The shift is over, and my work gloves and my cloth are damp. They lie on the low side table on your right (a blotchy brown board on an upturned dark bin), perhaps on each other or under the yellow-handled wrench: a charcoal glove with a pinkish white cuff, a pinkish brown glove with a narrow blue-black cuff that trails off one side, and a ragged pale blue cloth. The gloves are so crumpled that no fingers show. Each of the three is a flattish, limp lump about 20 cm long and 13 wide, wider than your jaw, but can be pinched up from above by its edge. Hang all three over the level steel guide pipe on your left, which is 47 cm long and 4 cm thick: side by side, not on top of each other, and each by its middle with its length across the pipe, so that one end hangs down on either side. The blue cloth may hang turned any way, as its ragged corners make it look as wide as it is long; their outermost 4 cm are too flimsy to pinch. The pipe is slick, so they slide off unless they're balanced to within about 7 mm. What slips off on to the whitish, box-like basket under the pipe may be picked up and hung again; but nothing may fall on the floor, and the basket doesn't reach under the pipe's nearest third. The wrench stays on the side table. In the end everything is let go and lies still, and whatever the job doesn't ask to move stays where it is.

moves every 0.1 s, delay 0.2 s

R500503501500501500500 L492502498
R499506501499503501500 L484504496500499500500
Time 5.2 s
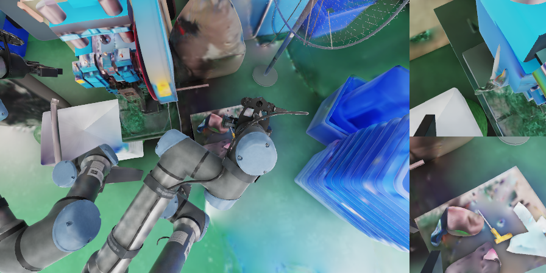C578 R533657299513587548597500475088 L357658350513587548596501471087

R498512503499505502500 L468508491500497500500
R497515503498506502500 L458511488501496500500
R497521504498508503500 L441515484501495500500
R496524505497509503500 L433517483501495499500
R495530506497512504500 L426519481501494499500
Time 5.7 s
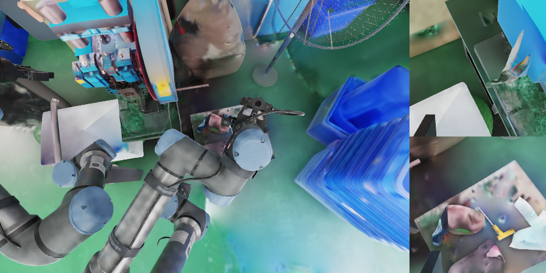C578 R532662299514588545595501469088 L344662347512587549597501474087

R494533508496513504500 L427519480501494500500
R494538508495515505500 L426519480501494500500
R494540509495516506500 L426519480501494500500
R494542509495516506500 L426520478501493499500
R493542509495517506500 L427520475501493499500
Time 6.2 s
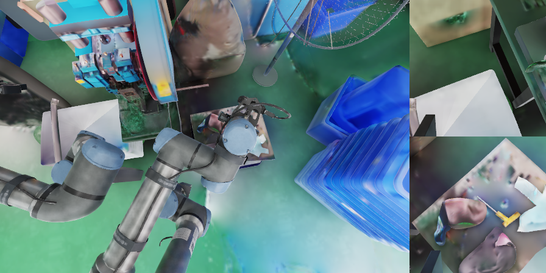C578 R530676302516592537587505450088 L312670338508586551599501483087

R493542509495516506500 L430519469501493499500
R493542509495517506500 L432518464501493500500
R494542509495516506500 L438516454501493500500
R493542509495517506500 L443516447501493500500
R493543509495517506500 L453513438504495499500
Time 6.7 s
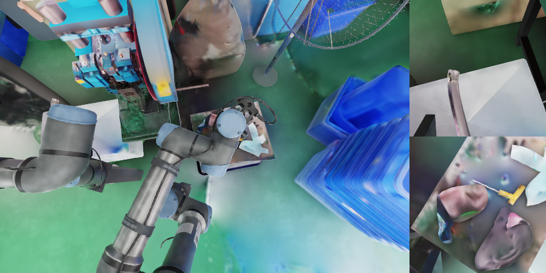C578 R527695306515596525570508429088 L280679325503585553600500494087

R493543509495517506500 L460510434507497500500
R493543509495516506500 L471507428510499500500
R493542509495516506500 L479506425509499501500
R493540509495516505500 L489504422509499500500
R493538508495515505500 L495502422508499500500
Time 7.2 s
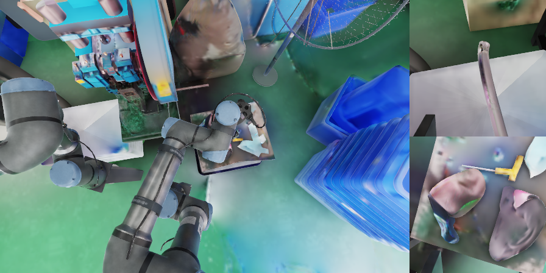C578 R525712310512598515551507414088 L262684299500581559600500500087

R494535507496514505500 L500501421508499500500
R494533507496513505500 L502500421507499501500
R495529506497511504500 L503500421507499501500
R495526506497510503500 L503500422507499500500
R496522505498509503500 L503500430507499500500
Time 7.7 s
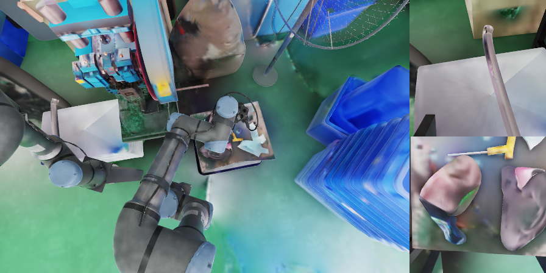C578 R522731314505600505527504404088 L260685261499572570600500502087

R496521505497508503500 L503500437506500500500
R497517503498506503500 L503500449505500500500
R498514503498505502500 L502501456504500500500
R499509503499504501500 L501500470
R499508502499504501500 L501500478
